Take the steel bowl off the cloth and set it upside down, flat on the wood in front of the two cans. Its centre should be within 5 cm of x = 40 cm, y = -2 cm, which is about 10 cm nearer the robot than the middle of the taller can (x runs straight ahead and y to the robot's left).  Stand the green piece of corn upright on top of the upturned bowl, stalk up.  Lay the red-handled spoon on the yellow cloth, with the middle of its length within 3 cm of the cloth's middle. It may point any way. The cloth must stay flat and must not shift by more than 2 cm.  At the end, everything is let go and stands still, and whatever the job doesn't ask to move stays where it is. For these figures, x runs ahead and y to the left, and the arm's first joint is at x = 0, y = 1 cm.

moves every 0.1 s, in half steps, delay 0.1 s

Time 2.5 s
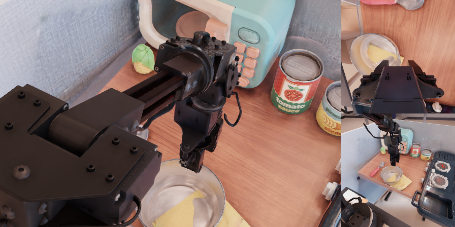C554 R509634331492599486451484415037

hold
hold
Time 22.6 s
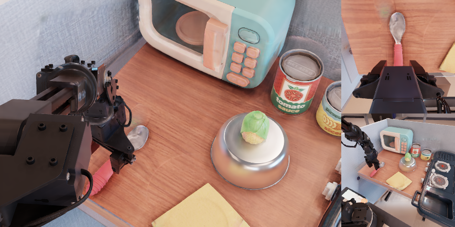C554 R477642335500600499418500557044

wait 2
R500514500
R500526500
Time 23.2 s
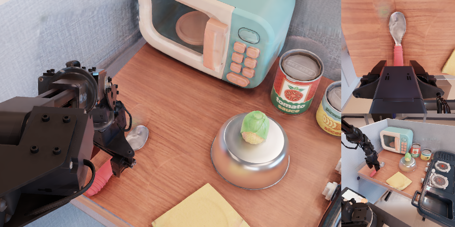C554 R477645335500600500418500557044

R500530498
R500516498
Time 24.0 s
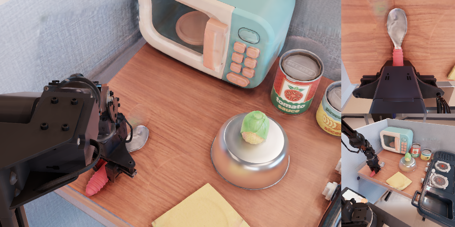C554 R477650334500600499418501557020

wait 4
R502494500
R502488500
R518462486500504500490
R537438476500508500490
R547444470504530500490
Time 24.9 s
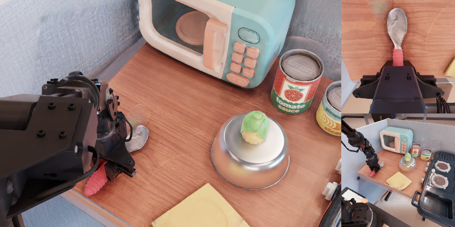C554 R478647333500600498419501558020

R554464465502550500490
R550480464500558500490
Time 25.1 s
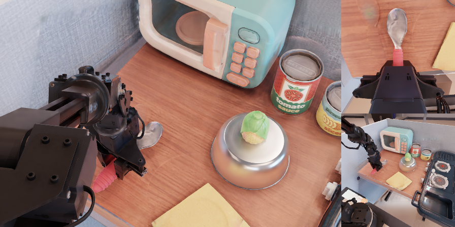C554 R482642330500600499426500567020

R547486468500560500490
R543492469500560502490
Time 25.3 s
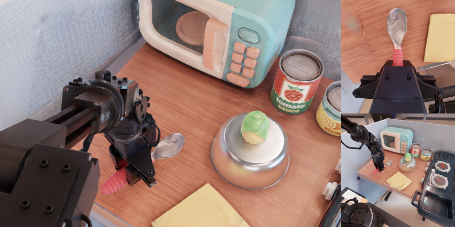C554 R487640327500600499441500581020

R542494467500558502490
R542496467500560500490
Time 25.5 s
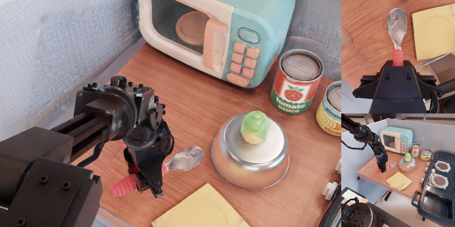C554 R491640324500600499459501591020

R543498469500560500490
R544504467500560500490
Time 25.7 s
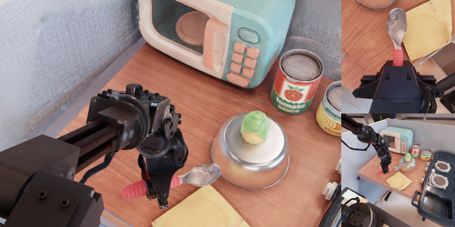C554 R495640321500600499479501598020

R546510464500560500490
R548526462500542500490
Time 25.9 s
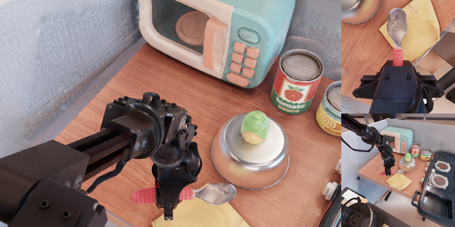C554 R499640318499600498500502600020

R548542464502524502490
R531542472500512502490
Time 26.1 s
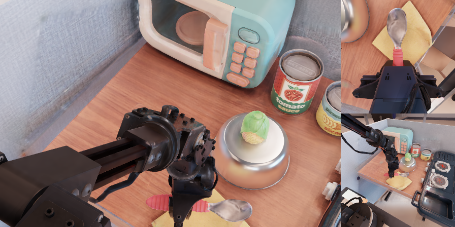C554 R504642316501600500513500599020

R514538482498506502490
R505524491
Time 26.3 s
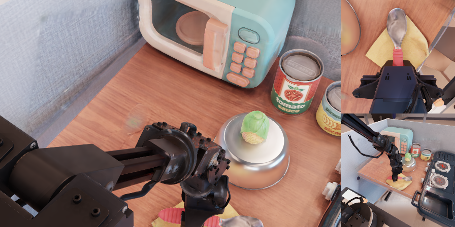C554 R506647313501600500516500599020

R501514492
R502506496
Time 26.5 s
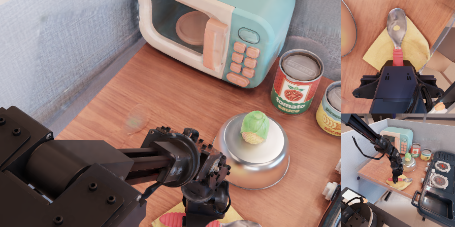C554 R507649313500600499516501599020

R500502496
R502502496
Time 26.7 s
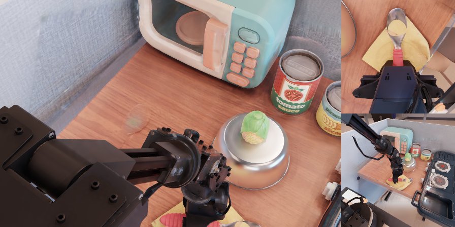C554 R507649313500600499516500599020

hold
R500502496
hold
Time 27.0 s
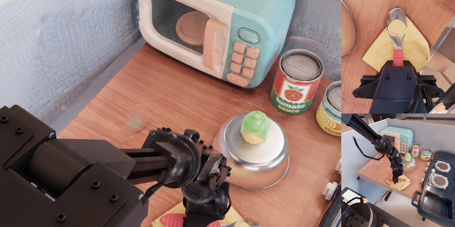C554 R507649313500600500516500599020

hold
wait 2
R500500498500500500516
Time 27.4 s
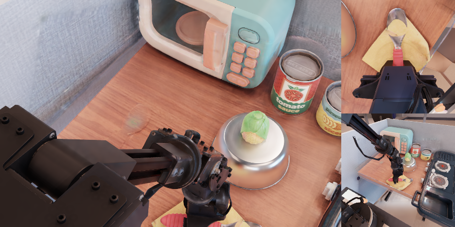C554 R507649313500600500516500599020

R500500500500502500516
R500500500500502500512
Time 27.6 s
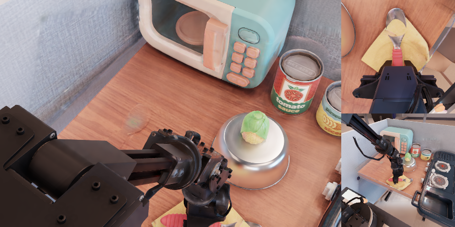C554 R507649312500600499516501599028

R500498504
R500498504
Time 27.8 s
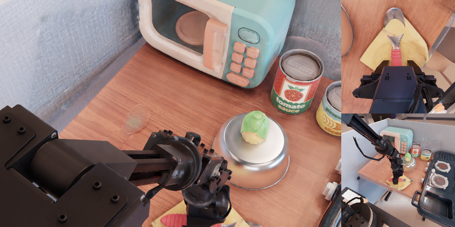C554 R507649312500600499517501599035

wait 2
R500476502
R496454504
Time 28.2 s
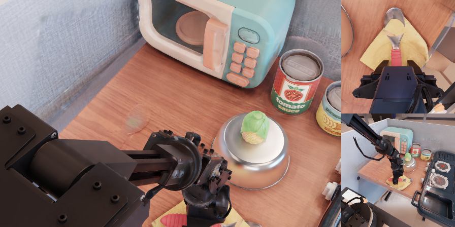C554 R507649312500600499517501599035

R480424516
R467402530
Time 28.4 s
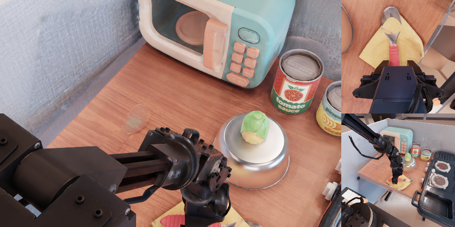C554 R505645311498600497518503598035

R464416536504496498500
R465442532504494498500
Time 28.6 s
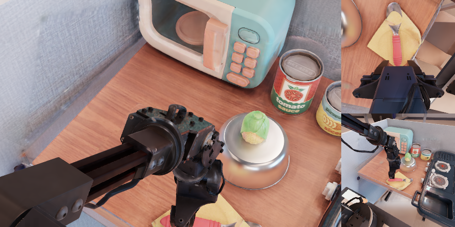C554 R502636314499600497519503598035

R478470519
R491488509
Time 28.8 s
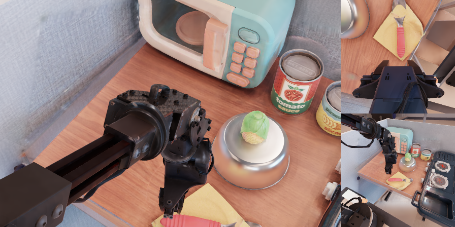C554 R500632316499600498517502598035

R498494502
R498496502
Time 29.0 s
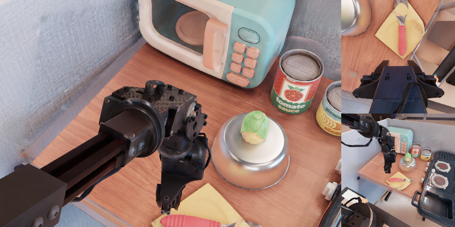C554 R499631317499600498517502599035

R498496502
R498496502
R498496502
hold
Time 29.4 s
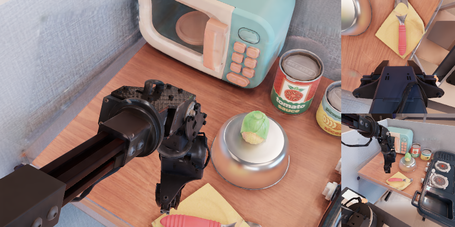C554 R499631317499600498517502599035

hold
hold
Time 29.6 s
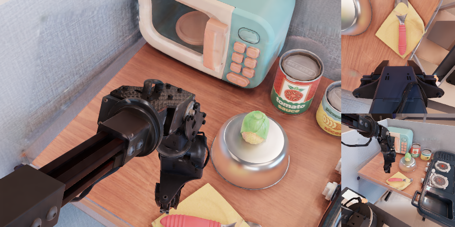C554 R499631317499600498517502599035

hold
hold
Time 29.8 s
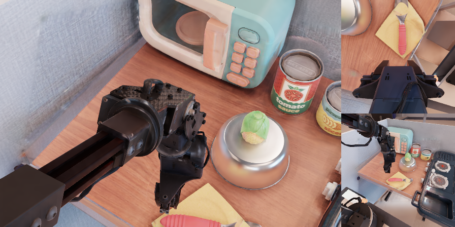C554 R499631317499600498517502599035

hold
hold
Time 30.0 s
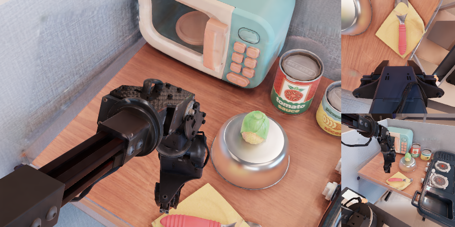C554 R499631317499600498517502599035

hold
hold
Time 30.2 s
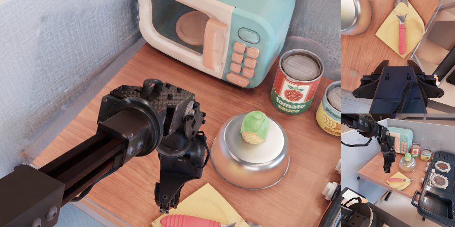C554 R499631317499600498517502599035

hold
hold
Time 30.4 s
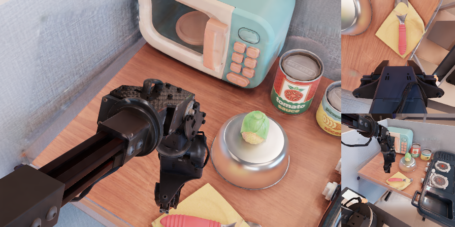C554 R499631317499600498517502599035

hold
hold
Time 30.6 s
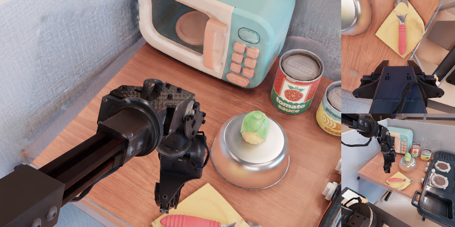C554 R499631317499600498517502599035

done
